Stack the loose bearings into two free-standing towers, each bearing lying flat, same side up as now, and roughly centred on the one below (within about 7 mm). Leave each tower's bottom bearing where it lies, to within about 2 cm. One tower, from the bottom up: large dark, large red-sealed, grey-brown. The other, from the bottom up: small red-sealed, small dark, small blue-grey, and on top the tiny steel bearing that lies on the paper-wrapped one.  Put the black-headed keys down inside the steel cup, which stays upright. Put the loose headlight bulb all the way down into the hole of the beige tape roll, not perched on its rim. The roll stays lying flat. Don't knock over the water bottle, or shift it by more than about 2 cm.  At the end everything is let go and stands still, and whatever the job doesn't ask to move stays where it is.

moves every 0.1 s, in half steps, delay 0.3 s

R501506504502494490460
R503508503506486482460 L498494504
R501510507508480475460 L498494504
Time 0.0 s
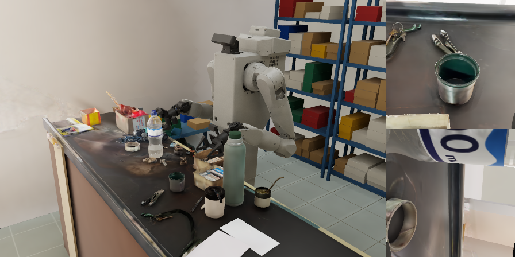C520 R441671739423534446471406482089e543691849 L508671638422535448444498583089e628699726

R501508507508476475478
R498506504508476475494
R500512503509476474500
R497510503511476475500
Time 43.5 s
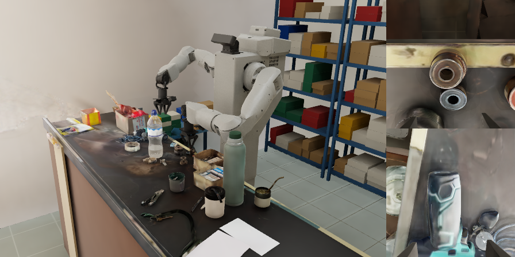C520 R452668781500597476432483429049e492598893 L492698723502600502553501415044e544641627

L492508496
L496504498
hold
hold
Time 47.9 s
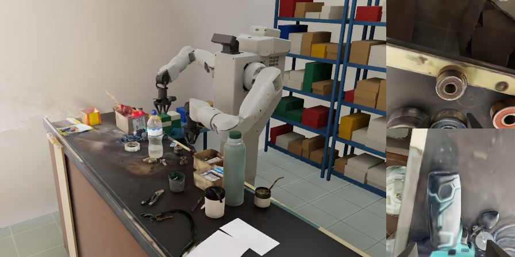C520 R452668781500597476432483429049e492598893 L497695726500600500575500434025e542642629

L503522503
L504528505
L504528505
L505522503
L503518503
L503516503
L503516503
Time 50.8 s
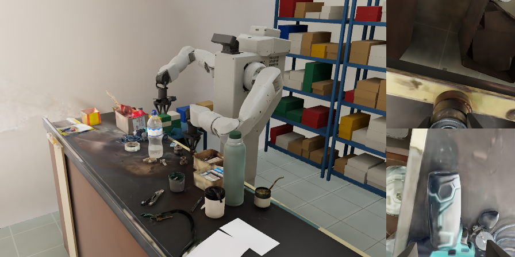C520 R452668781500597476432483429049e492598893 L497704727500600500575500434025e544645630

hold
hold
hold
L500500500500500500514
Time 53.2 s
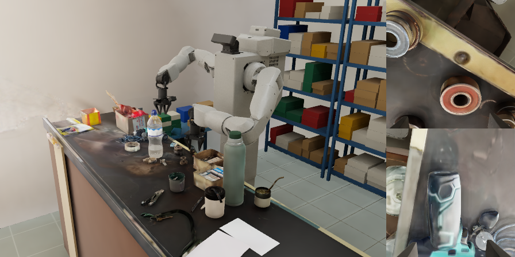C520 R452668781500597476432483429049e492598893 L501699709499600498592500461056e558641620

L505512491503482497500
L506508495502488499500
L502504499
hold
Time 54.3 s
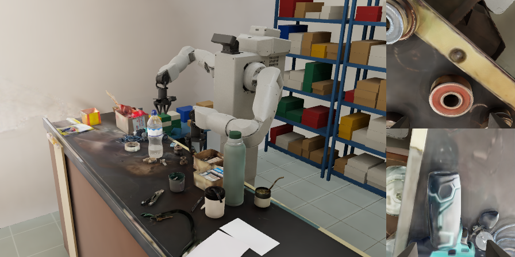C520 R452668781500597476432483429049e492598893 L502701708499600500596501472056e563644619

L503528500
L501524502
L500518500e511524509
L500516500e513526510
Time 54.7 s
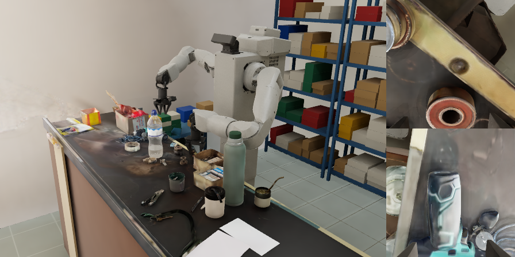C520 R452668781500597476432483429049e492598893 L502706708500600500596501473056e564646620

L505514503
L507510502
L503506500
L502504499
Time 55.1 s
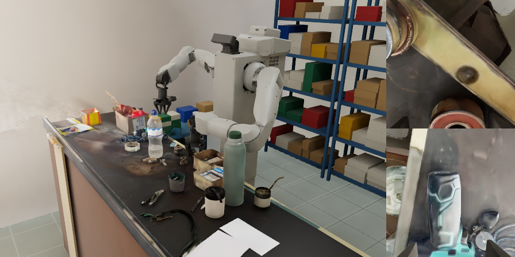C520 R452668781500597476432483429049e492598893 L502709709498600501596502473056e565649621

L500504497499502498460
L500502497499502498460
L497502500500502500460
L494502499500500503464e503508503
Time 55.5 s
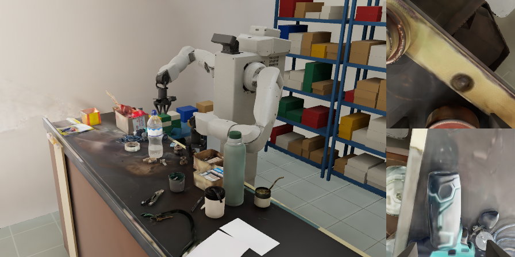C520 R452668781500597476432483429049e492598893 L503710708500600501596500473042e566650621

L496502498498500501464
L497504500498500501464
L492482496
L489464491
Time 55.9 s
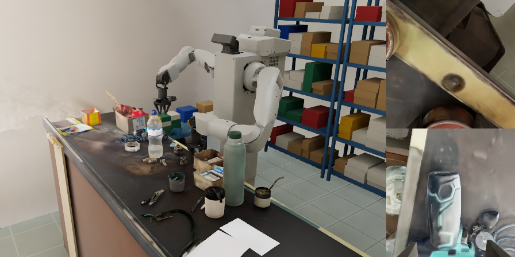C520 R452668781500597476432483429049e492598893 L503710708501600500596499472037e566650621

L481456477500498500490
L470452468500496500490
L468460456499494498490
L469466453500494497490
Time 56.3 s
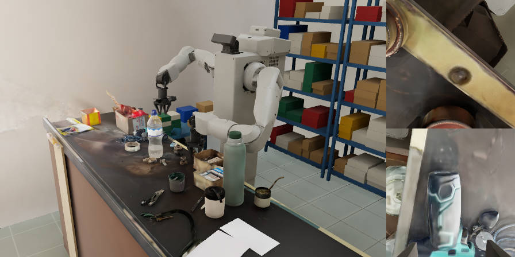C520 R452668781500597476432483429049e492598893 L500706707499600501596502473037e566649620

L469466453500494497490e496456480
L470468455e490450479
L477474467
L479476475500496500490
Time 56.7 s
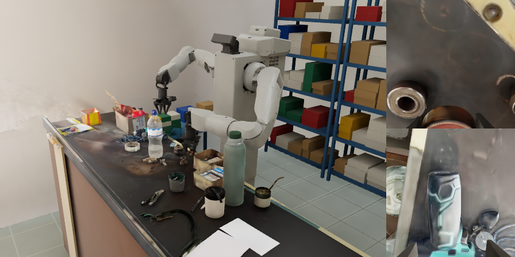C520 R452668781500597476432483429049e492598893 L493699699500600501597501477037e565644618

L486482477
L489482481e494468490
L490484482500498497490e491466489
L489480483
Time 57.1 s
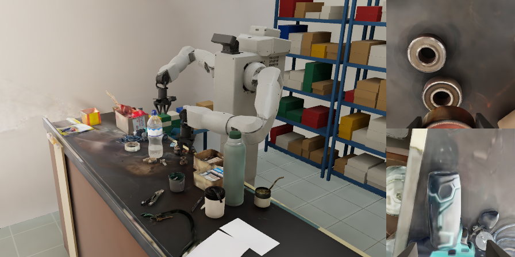C520 R452668781500597476432483429049e492598893 L488695693499600501598501478037e564637615

L492492491
L499506496
L500512497
L502512499500498497490
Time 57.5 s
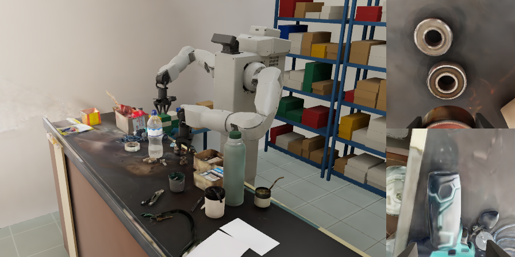C520 R452668781500597476432483429049e492598893 L486693690499600500598501480037e563634614

L500512500e496496501
L500508500e494494499
L504502502
L501494502
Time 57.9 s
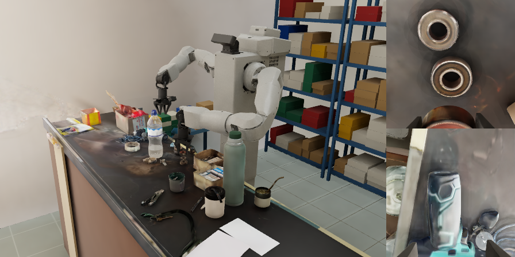C520 R452668781500597476432483429049e492598893 L485696688499600500598501481037e563634614

L503492503
L504494505
L504494505
L503494503
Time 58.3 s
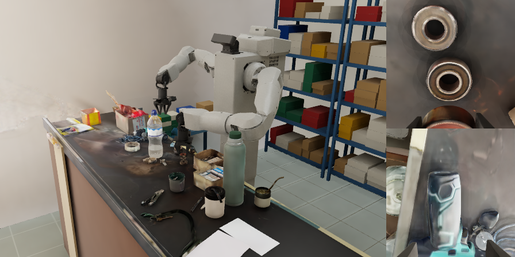C520 R452668781500597476432483429049e492598893 L485698688500600500598500481037e563634614

L501496502
hold
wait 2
L501510504
L504522507
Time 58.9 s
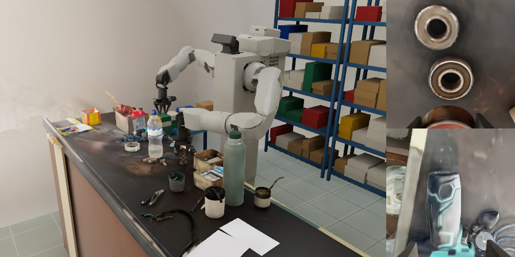C520 R452668781500597476432483429049e492598893 L485697688500600500598500481037e563635614

L505528512
L505530512
L505526509
L502520506
L501518504
L499518506e505522509
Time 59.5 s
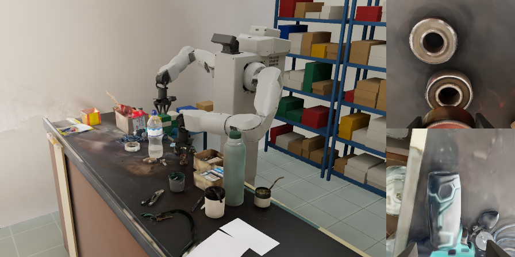C520 R452668781500597476432483429049e492598893 L486702690501600500598500480037e563636615

L501512504e506522508
L505514506
L507514505
L503512503
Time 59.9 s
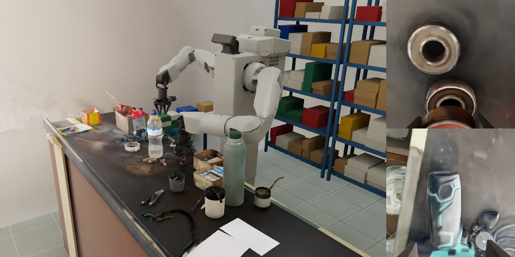C520 R452668781500597476432483429049e492598893 L485704690499600500598501481037e563639616

L501510504
L501506502
hold
hold
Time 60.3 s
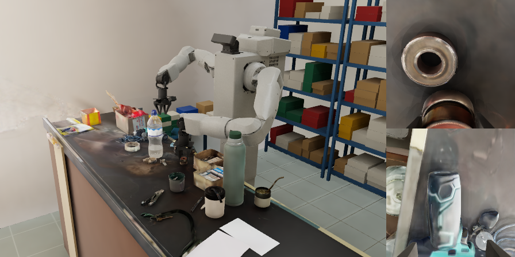C520 R452668781500597476432483429049e492598893 L486706691500600501598500481037e564640617

hold
L500504500
L500506500
L500506500
L501506502
L501502502500500500514
L500502500500500500510
L500502500500500500509
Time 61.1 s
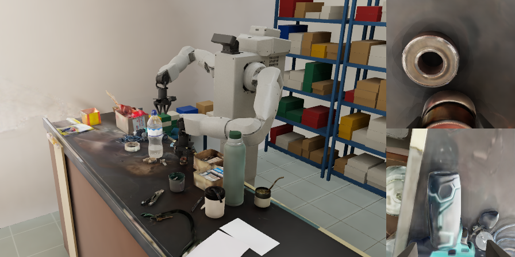C520 R452668781500597476432483429049e492598893 L486706691500600500598500481037e563641617

hold
hold
hold
L501482502
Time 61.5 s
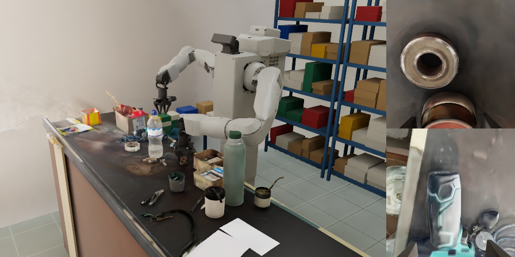C520 R452668781500597476432483429049e492598893 L486706691500600500598500481045e563641617

L501462504503500500500
L496456524514494498500
L492454540523488496500
L497482534517490496509
L505506522510494497509
L508516519507496496505
L503508516506496498500
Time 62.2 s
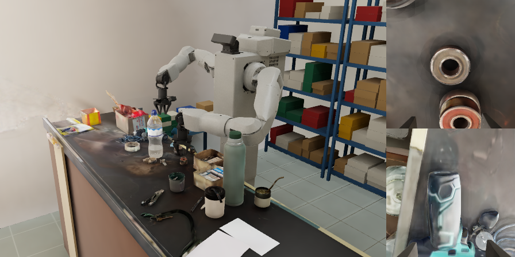C520 R452668781500597476432483429049e492598893 L484697696500599511599502486049e563641617

L499504514507496499500
L496502514506496501500
L499502508e497496500
Le496492498
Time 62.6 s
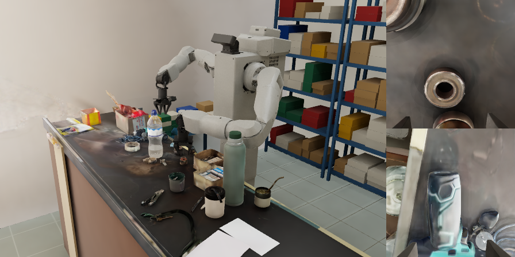C520 R452668781500597476432483429049e492598893 L485700700502599516599500488053e564644618

hold
L497496497
L497496497
hold
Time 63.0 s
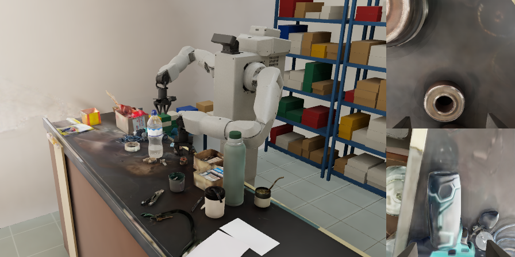C520 R452668781500597476432483429049e492598893 L486701702503598517599499489053e563644619

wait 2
L498510501
L498520504
L498528504
L502530509
L503530510
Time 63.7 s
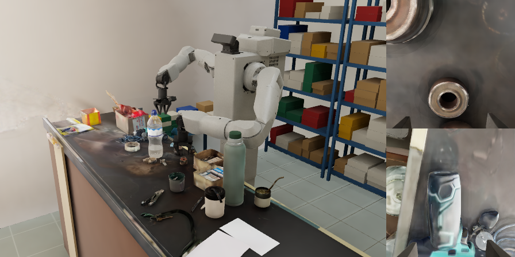C520 R452668781500597476432483429049e492598893 L484701701501599517599501490053e563645619

L502526509
L499520506
L501516504
L501512504
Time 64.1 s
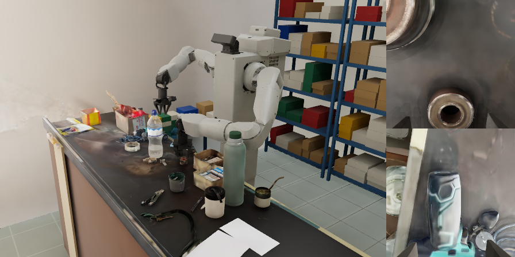C520 R452668781500597476432483429049e492598893 L485706702502599517600500490053e563647620

L501508504
L501506504
L501506504
L501506504500502500460
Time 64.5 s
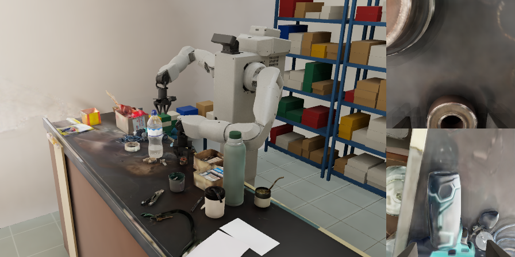C520 R452668781500597476432483429049e492598893 L485708702502599517600500491053e563648621

L500504503502502499460
L498502501502500499461
L500502500500500500467
L502502499500500500467
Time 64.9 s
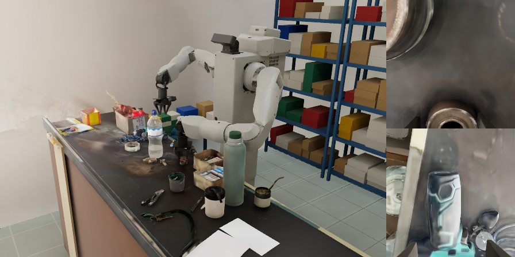C520 R452668781500597476432483429049e492598893 L485709703502599517599500489034e563648621

L500500500500500500467
L502482496
L501462492503500500490
L500444482506504501490
L500434472507504499490
L499442449501500502490
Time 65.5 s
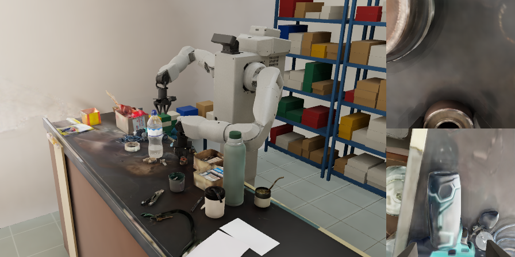C520 R452668781500597476432483429049e492598893 L485708703502598518599500489034e564647620

L502452441496500501490
L505454441494498499490
L501452445496496501490
L498472463
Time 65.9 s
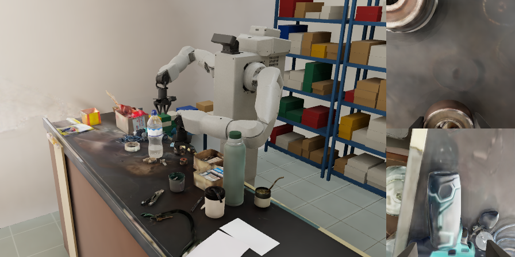C520 R452668781500597476432483429049e492598893 L485697696502598520599501488034e566642617

L499496477496498501490
L501510489
L503508495e501488494
Le499486496
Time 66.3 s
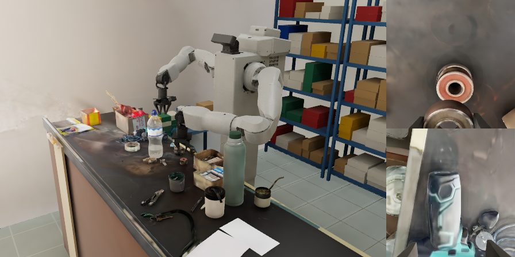C520 R452668781500597476432483429049e492598893 L484691688501598518599501490034e569638613

L497496497
L493490495
L495492497
hold
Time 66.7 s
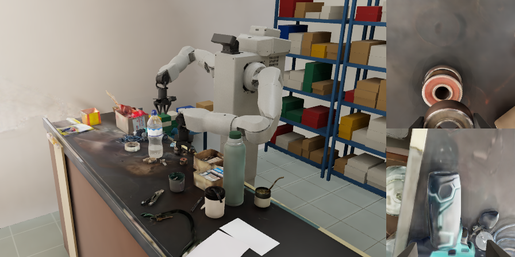C520 R452668781500597476432483429049e492598893 L487694689503598517599499489034e570637613

hold
hold
hold
hold
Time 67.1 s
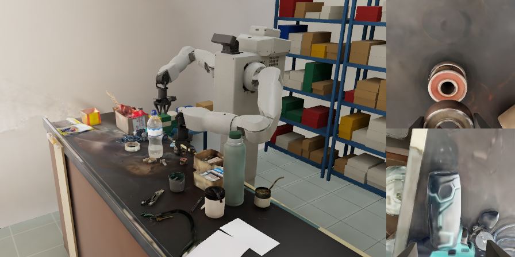C520 R452668781500597476432483429049e492598893 L486693688502598517599500489034e570637613

L500510503
L499520506
L501526507
L502528509
L502522509
L501518507
L499516506
L499516506
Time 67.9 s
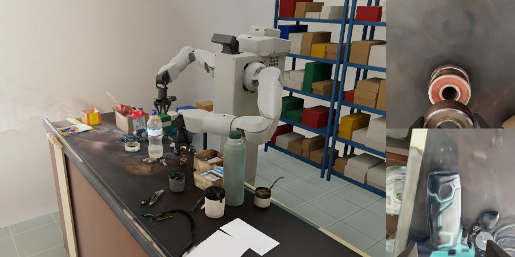C520 R452668781500597476432483429049e492598893 L486697689502598517599499490034e570638613

L501514507
L501514507
L499512506
L499510506
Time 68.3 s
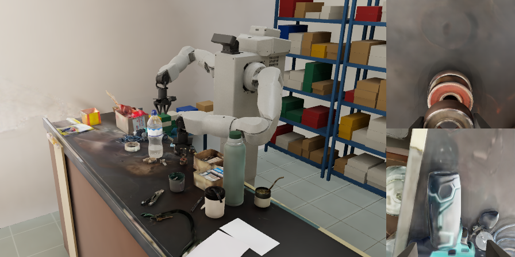C520 R452668781500597476432483429049e492598893 L485699689502599517599500490034e569639614

L500506503
L500504503
hold
L500502503
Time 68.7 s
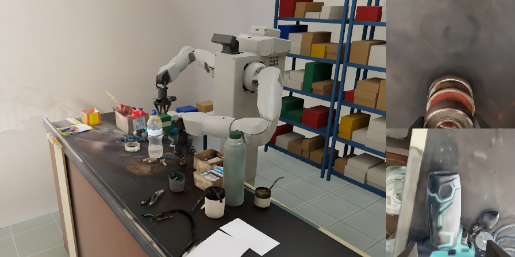C520 R452668781500597476432483429049e492598893 L485700690502598517599500490034e569640614

L500502503
L500502503
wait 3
L503502503
L504502505
L504502505
L503500503
hold
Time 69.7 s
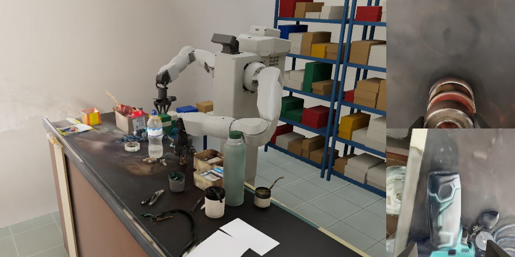C520 R452668781500597476432483429049e492598893 L485701690502598517599500490034e569640615

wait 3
L501498502500500500514
L501500502500500500511
L500500500500500500510
hold
hold
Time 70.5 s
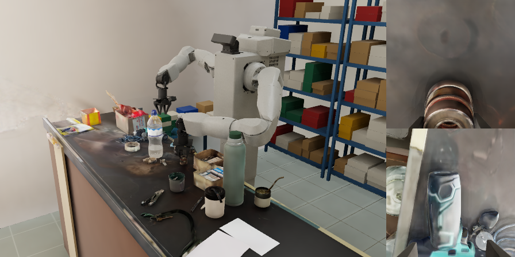C520 R452668781500597476432483429049e492598893 L486701691502598517599500489042e569640615

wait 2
L493482495503496500500
L488464492506494501500
L471464488513484500500
L456472482517476499500
L450486477520470499495
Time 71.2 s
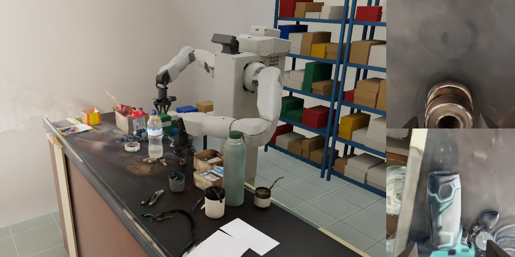C520 R452668781500597476432483429049e492598893 L485699691502598520600500491043e569640615

L451496479521470500495
L456498482523470499500
L455494480523470499500
L446494480520470502500
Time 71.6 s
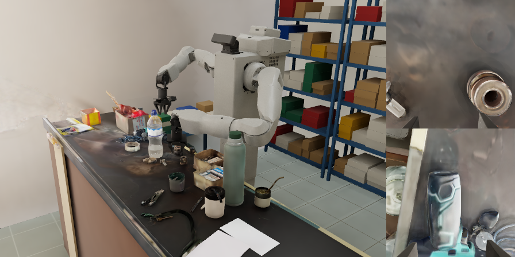C520 R452668781500597476432483429049e492598893 L474692688495594532600502509038e569642615

L443494482519470505500
L441500495517470504500
L441508508515472503500
L440510519513474503500
